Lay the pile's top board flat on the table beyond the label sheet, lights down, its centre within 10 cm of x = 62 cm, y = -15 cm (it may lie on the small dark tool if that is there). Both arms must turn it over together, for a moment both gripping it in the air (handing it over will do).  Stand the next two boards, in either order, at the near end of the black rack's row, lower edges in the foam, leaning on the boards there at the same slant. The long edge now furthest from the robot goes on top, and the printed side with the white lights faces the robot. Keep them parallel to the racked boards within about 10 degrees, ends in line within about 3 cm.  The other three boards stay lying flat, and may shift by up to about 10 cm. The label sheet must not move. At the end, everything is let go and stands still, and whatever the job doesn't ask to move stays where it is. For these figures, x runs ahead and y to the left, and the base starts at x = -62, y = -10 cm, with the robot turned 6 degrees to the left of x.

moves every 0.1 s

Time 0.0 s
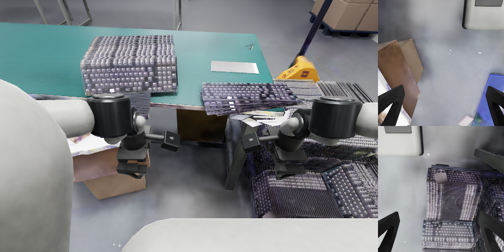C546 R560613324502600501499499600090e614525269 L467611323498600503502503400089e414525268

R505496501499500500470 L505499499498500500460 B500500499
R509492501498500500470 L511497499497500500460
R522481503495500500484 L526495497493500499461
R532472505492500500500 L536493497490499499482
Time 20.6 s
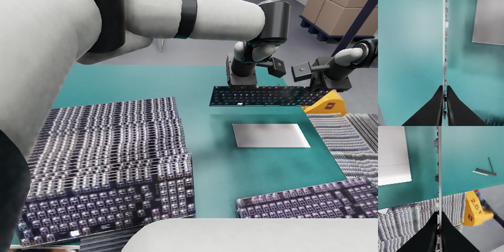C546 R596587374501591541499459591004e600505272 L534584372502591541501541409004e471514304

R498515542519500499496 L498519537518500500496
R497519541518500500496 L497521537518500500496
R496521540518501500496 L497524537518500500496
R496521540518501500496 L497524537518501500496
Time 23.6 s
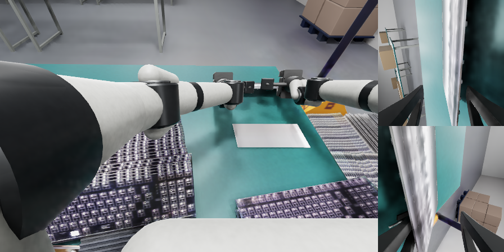C546 R593606416503549587500413549055e587540299 L531607411503550586500586450054e485547308

R497502493499500500540 L498501503500500500540
R499501492499500501527 L499501502500500500528
R500499493500500501510 L498501502500499500512
R500500492 L497501502
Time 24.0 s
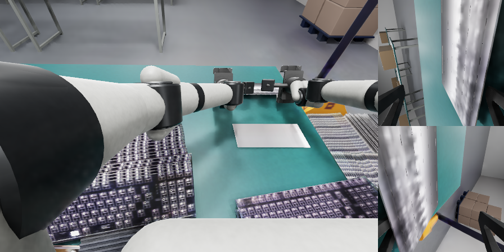C546 R593606414502549587500413549089e590539297 L531607411503551586500586449088e485547308

R500502492 L498501499
R499504492 L497501497
R500504487 L497500491
R500503482 L496500486e479506501
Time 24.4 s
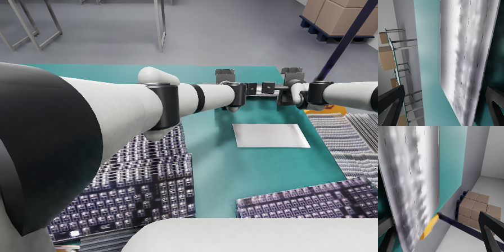C546 R592606410502549587500413549089e592537295 L533607408504550586501586449088e483548308

R501500478e520492484 L493498481e474505501
R503496476e522490481 L492496479
R503489474 L492488479
R504485473 L493480479
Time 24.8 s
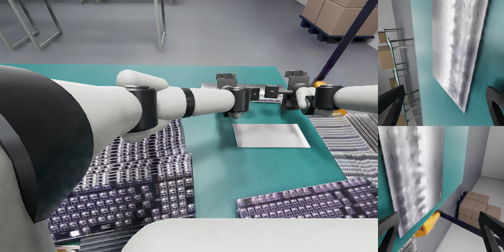C546 R592603401502549587500413549089e599533289 L533605399503551586501586449088e475549308

R503487484 L494483490
R502495494 L493494499e492501500
R500505496 L492501502e495504499
R500507496 L493503500
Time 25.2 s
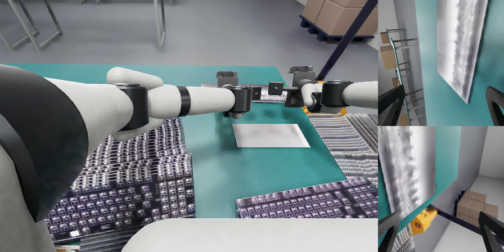C546 R593598399502548588499412548089e601529286 L532603397503551586500586449088e472548308

R500507496 L496498501
R499507496 L497498502
R499506497 L497498502
R499504497 L498499501
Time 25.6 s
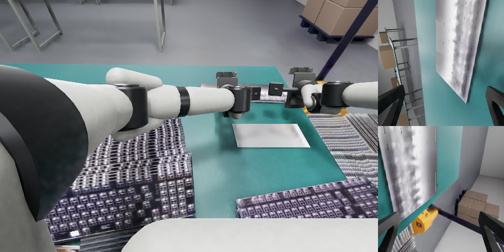C546 R593599399502548588500412548089e601529286 L531603397503551586500586449088e471548308

R499503498 L498499501
R500502499
hold
hold
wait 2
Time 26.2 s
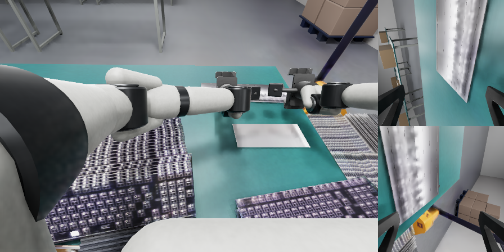C546 R592600398502549587500413549089e601529286 L531603397503551586500586449088e471548308

R503497498499500500500 L500499496498500500460
R504495496498500500500 L501499491495500500460
R509489491495500500500 L503498479488499499460
R512482489494499501500 L505499468483499498479
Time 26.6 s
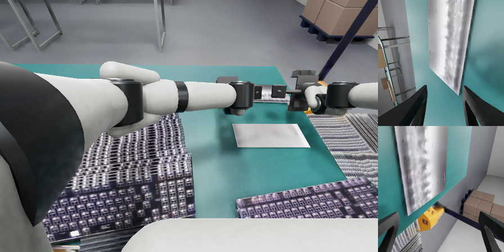C546 R595600395503554584501416554089e602526283 L531602391502561580501580439036e469545309

R518472487494499501500 L506497461479500498494
R521471483493499500500 L505497457476499499500
R521472481492499500500 L504495456475498499500
R520472482491499500500 L506494456475498498500
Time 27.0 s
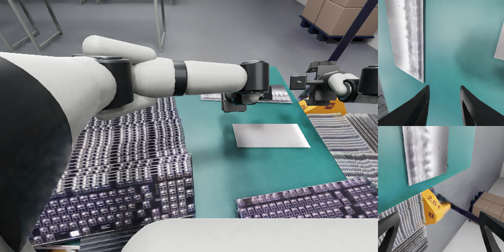C546 R604591388502564577501423564089e606517275 L534601373502584554504554416033e467536309

R517474484492499500500 L506495455475499498500
R515476486494499501500 L505496455476499498500
R509484490496499501500 L506497455476498498500
R505490494497499500500 L506499454475498498500
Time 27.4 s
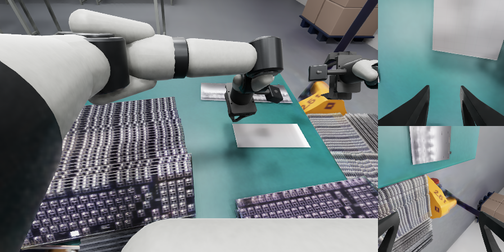C546 R610583383502570572501428570089e607512269 L535600357503597526507525404033e467529308

R499496497 L507501454475499498500
R497497500 L507503454475499498500
R497498500 L507506454474498498500e508489498
R497498500e503502498 L506508454474498499500e509491499
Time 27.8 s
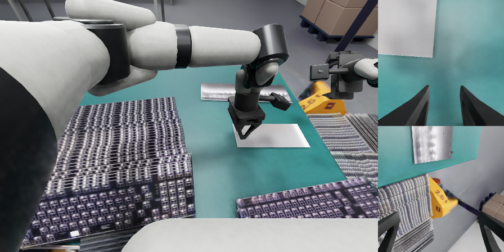C546 R610583382501571571501429571089e607511268 L537600337507599485511484402033e469525308

R497498500 L507508455476499499500
R499498501 L508510452475499498500
R500502499 L506512452474499498500
L505513452473499499500e509506501
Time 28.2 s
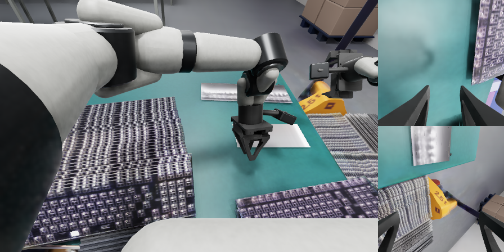C546 R610582382500571571500429571089e607511268 L540603318510587452512451414033e471527308

L506511457476499499500e509505500
L507508462480499498500
L506505473486499498500
L503505481490500499500
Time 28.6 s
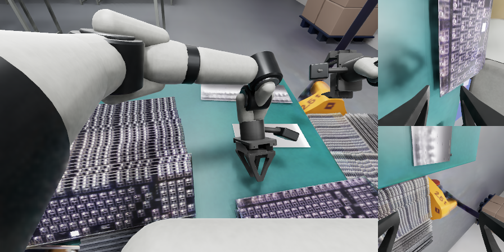C546 R609582382500571571500429571089e607511268 L541605306512573433512432428033e473529308

L501504491495500500500e505498499
L502503495e505496499
L501502499
hold
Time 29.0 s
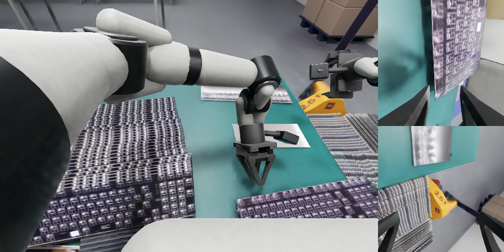C546 R610582382500571571500429571089e608511268 L541606304512570430512429431033e474529308

L501502499
L501502499
L500502499
hold
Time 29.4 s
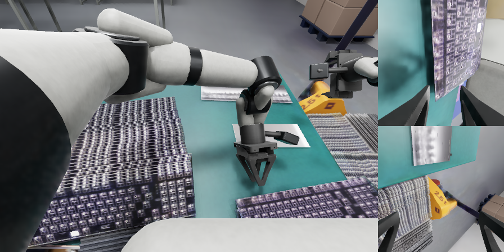C546 R610582382500571571500429571089e608511268 L542606304512570430512429431033e474529308

hold
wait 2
L500505498
L501509495
L502516491
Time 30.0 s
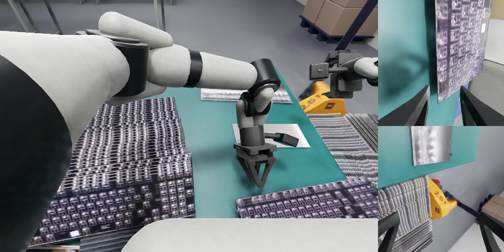C546 R610582382500571571500429571089e608511268 L542608303512571431512430429033e474530308

L502520487
L502517486e502509500
L502512487e503505500
L503507489
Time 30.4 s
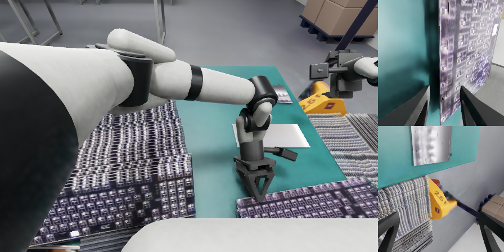C546 R610582382500571571500429571089e608511267 L542615299512571431512430430033e475535309

L503504490
L503502489
L502500491
L500499495e502496500
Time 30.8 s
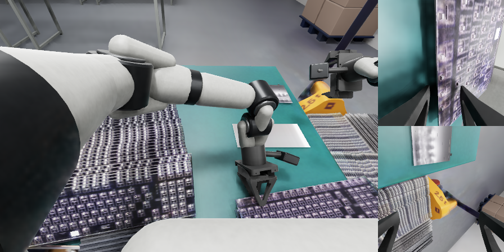C546 R610582382500571571500429571089e608511267 L543616296512571430512429430033e474536309

L500498497e502495499
hold
hold
hold
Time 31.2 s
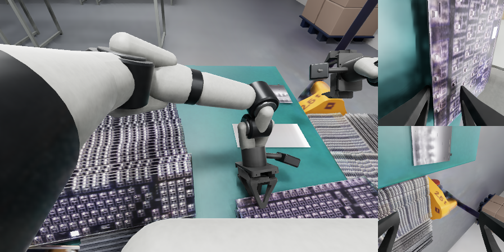C546 R610582382500571571500429571089e608511267 L543616295512570430512429431033e475535308

L500501501500500500467
L499504503500500500467
L499501506500501500479
L497499510501503500480
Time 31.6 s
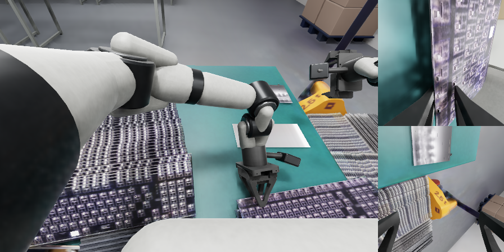C546 R610582382500571571500429571089e608511267 L544615295512568428511427433020e475535308

L496498510502503501480
L495499511504502501481
L495493509503501501482
L496485506503501501483
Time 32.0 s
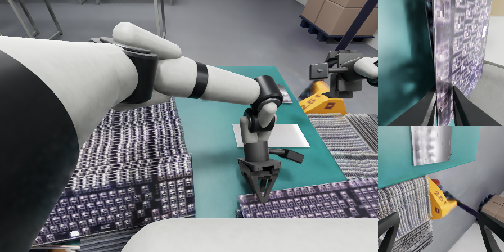C546 R610582382500571571500429571089e608511268 L544612296510569428509427432017e476531308

L497477503505500501490
L497472498506499502485
L498466493508499502487e494469494
L498462488509500502489e494462491
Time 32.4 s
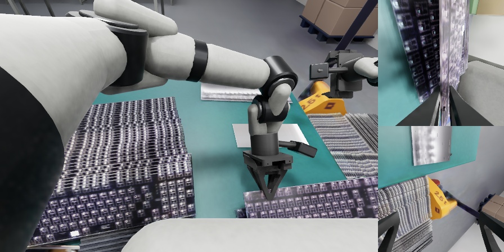C546 R610582382500571571500429571089e608511267 L544600292509573433510432427008e474523307

L490463494510499501491
L481467500509498501494
L467474511507496501500
L462475514504496498500e463468479
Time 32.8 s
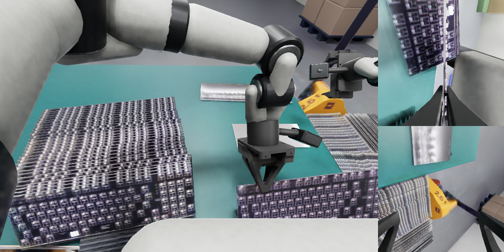C546 R610582382500571571500429571089e608511267 L535588292510580441512440421004e465511302

L453480517503495498500e456471474
L448483520505495498496
L443489511504496499496
L442491504505497499496
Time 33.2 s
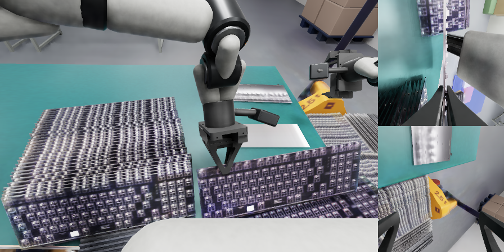C546 R610582382500571571500429571089e608511267 L514583298514583447514445418004e446502290

L439494495506498500496
L437495490507498500496
L436496486507499501496
L437496486507499501496
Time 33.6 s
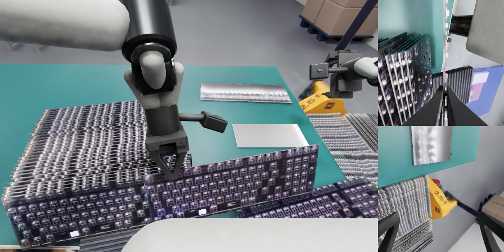C546 R610582382500571571500429571089e607511267 L489582294513588455516453413004e430497267

L438496485508499501496
L438496483509498501496
L439495481510499501496
L440494481511499500496
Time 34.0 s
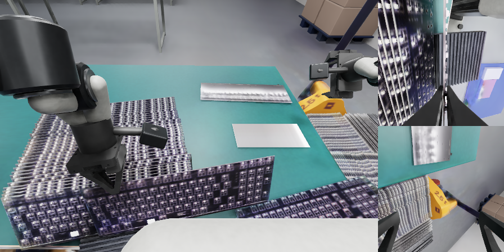C546 R610582382500571571500429571089e607511267 L463582287510593466517464408004e423500234

L441495481510499500496
L441496482510498500496
L444498484508498500496
L445499486506497500496
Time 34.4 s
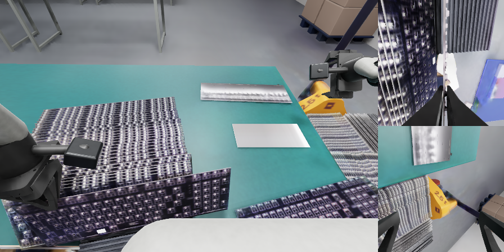C546 R610582382500571571500429571089e608511267 L439581280509597477517476404004e425515203

L456500488504498500496
L466501489
L476500492
L484500493
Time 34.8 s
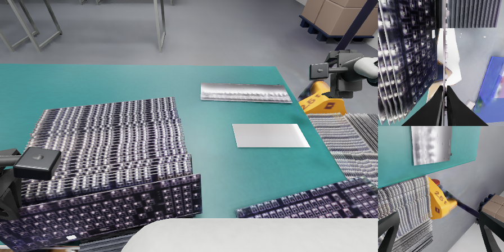C546 R610582382500571571500429571089e608511267 L427582277510597480517478404004e428520196

L492499497e504492497
L495499498e503493499
hold
hold
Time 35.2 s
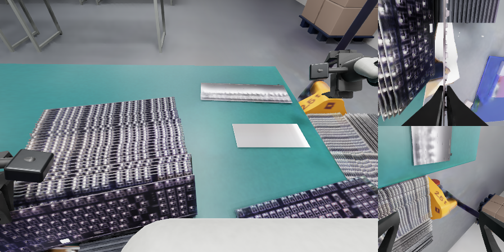C546 R610582382500571571500429571089e608511267 L425582276510597479519477405004e429518196

hold
hold
hold
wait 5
L500503502499500501496
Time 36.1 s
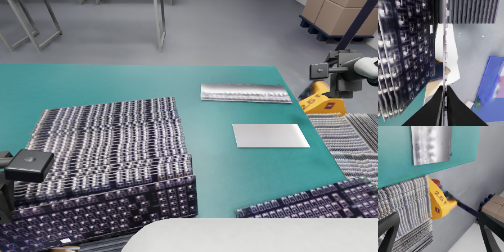C546 R610582382500571571500429571089e608511267 L426582276510597479518477404004e429518196

L500506504497501501496
L499512507495501501496
L499516508493501501496
L500516504494500500496e492480524
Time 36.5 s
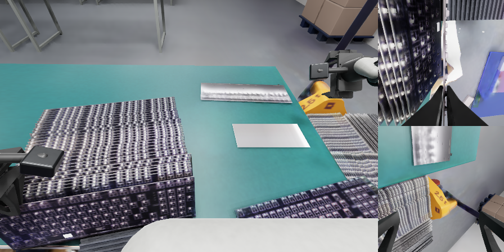C546 R610582382500571571500429571089e608511267 L425586280506597475516474405004e426513203

L501513501496500500496e495485517
L501509500
L502507499
L502504500
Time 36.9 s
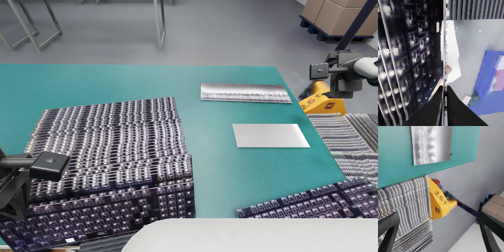C546 R610582382500571571500429571089e608511267 L425589280506596472517472406004e425510207

L501503500
L501502501
L501502501
L501502500
L502502500
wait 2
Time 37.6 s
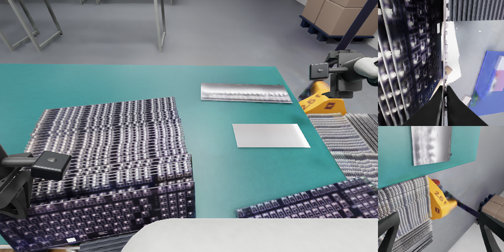C546 R609582382500571571500429571089e608511267 L425589280506596472517472406004e424510207

hold
hold
L500501500500499499525
L500501499500499499525
L498500499499500500519
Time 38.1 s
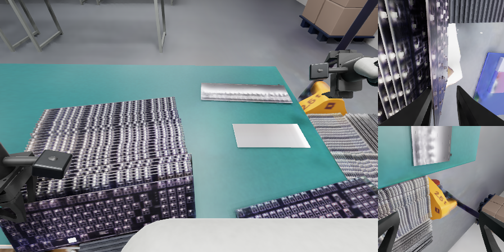C546 R610582382500571571500429571089e608511267 L426589281507596474517473405026e424509208

L498500499
L498498502
L498494504
L498487505501500500500
